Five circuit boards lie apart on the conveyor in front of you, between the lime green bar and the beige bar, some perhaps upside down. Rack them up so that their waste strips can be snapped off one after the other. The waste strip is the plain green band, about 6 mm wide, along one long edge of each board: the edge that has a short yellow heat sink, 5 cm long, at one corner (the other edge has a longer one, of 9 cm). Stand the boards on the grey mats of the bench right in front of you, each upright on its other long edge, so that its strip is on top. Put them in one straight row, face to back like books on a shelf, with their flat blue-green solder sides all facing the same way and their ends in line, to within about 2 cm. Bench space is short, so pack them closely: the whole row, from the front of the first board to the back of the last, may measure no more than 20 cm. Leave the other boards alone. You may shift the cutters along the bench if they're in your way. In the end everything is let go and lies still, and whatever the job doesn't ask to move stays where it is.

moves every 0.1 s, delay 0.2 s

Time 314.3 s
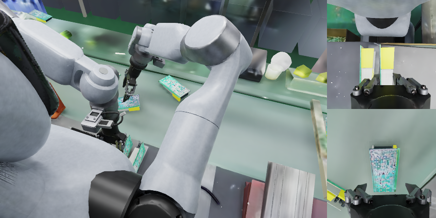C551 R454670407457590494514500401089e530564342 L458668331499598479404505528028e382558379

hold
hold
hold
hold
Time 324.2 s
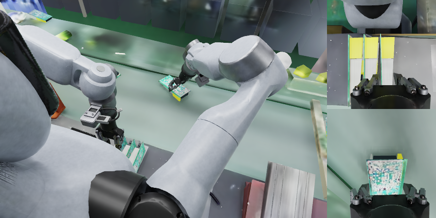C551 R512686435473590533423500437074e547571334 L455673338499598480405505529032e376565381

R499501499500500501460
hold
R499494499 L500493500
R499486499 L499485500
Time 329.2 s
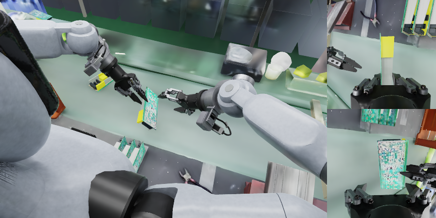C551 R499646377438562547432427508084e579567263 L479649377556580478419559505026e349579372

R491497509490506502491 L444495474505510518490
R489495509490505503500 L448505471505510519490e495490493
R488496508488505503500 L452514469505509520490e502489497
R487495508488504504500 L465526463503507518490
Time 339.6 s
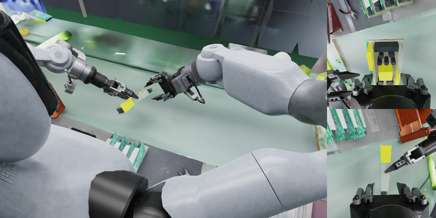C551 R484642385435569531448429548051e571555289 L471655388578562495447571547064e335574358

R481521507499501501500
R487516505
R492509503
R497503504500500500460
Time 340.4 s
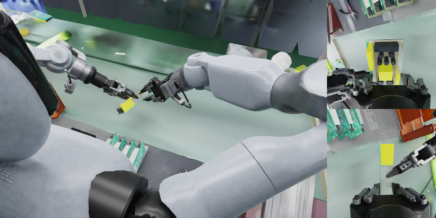C551 R476651388434569531449429549026e569557298 L471655388578562495447571547064e335574358

R501500501500500500475
L500500500500500500526
L500500500500500500526
L495496500500500500523
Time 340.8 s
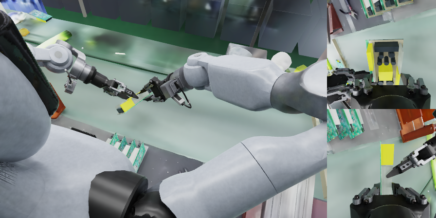C551 R476651388434569531449429549026e569557298 L471655388578562495447571547065e335575358

L489492500500500500507
R502498494499499498490 L483488501
R505497488497498495490 L479486500500499500500e483503479
R512492470494494489490 L485488501e486502482
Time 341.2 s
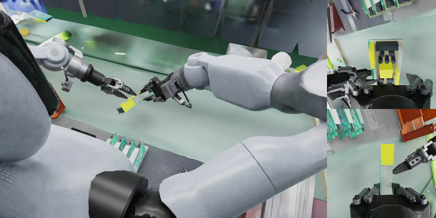C551 R476651388434569531449429549026e569557298 L469653388579561495447571546089e333575356

R519489455491491484490e493476480 L492493499501498499500
R522487446490488480490 L496497499
R524489441489486478490 L497498499501499499500
R521498440489485476490 L496499500
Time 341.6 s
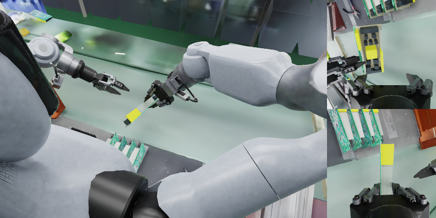C551 R484649374447583516432447551026e566549293 L463647389580560498447571546089e327577349

R519508440489484475490e481478503 L496499499e498497495
R508524442489485478490e480486520 L495499498e498496495
R495534448490488481490 L493498497
R486540453491491485490 L492497496499502502500
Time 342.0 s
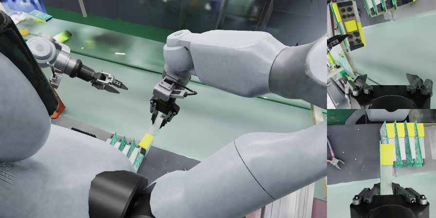C551 R493650349478597493410483540026e557538292 L462646390580560499447572546089e325578347

R479540460493494490490 L492497497499503502500
R482529473495497495490e482507534 L494498500
R487517483497498499490e493509521 L496499501499501501500e502492500
R493507494 L498500500e503490501
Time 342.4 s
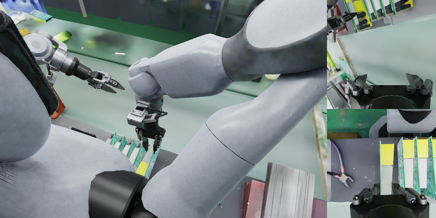C551 R487665333498598481405504531026e545535306 L459645389579561496447571546089e324578345

R498502497 L498502501
L498503499
L499502499
L499502499
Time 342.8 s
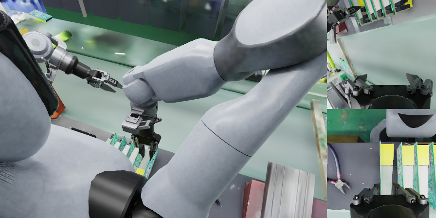C551 R485669331498598479405505530026e544536311 L459644389579561495447571546089e325577345

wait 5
R494505501
R488511502
R490511503
R495509503
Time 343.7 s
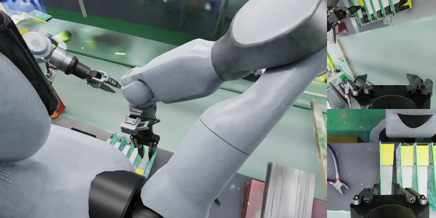C551 R484669330499598479405505530026e543537312 L458644389579561495447571546089e325577345

R498504502500500500514e504509507
R500501501500500500505e505507503
R499500502
R500500502
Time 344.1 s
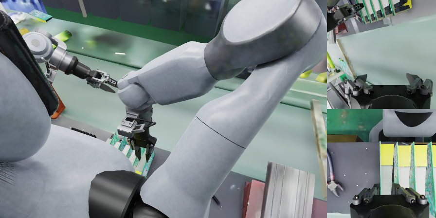C551 R482673331499598479405505529029e542539317 L458644389579561495447571546089e325577345

hold
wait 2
R499494501
R499487501
R501476502
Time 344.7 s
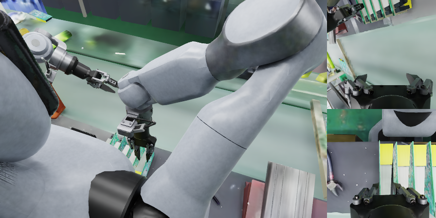C551 R481673331499598479405505530031e542539316 L458644389579561495447571546089e325577345

R502468503e509491479
R508462505e514491472
R513460505
R513471505501500500540
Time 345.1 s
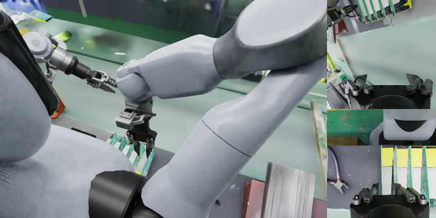C551 R482664331499598478405506530031e544537311 L458644389579561495447571546089e325577345

R509482504501500500540
R504492501500500500540
R502497501500500500528e496494496
R501499500500500499517e495495498
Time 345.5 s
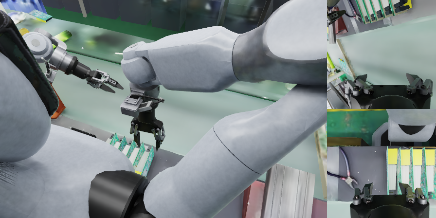C551 R487652332499598479405505529067e549534301 L458644389579561495447571546089e325577345

R501500500500501499507
hold
hold
hold
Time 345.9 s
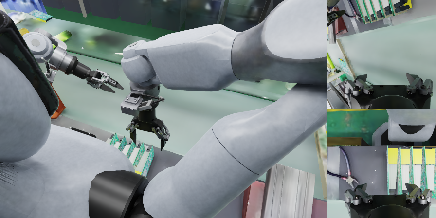C551 R487652332499598479405505530089e548533300 L458644389579561495447571546089e325577345

hold
hold
hold
hold
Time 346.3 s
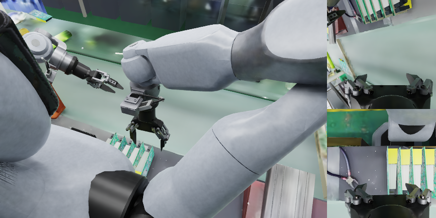C551 R487652332499598479405505530089e548533300 L458644389579562495447571546089e325577345

hold
hold
hold
hold
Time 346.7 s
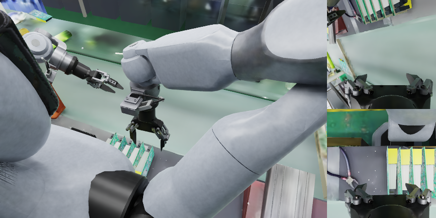C551 R487652332499598479405505530089e548533300 L458644389579562495447571546089e325577345

hold
hold
hold
hold
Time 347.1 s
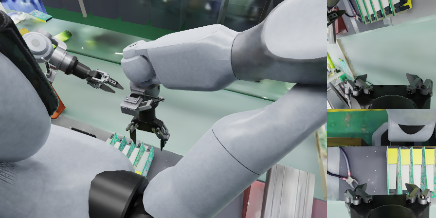C551 R487652332499598479405505530089e548533300 L458644389579562495447571546089e325577345

done
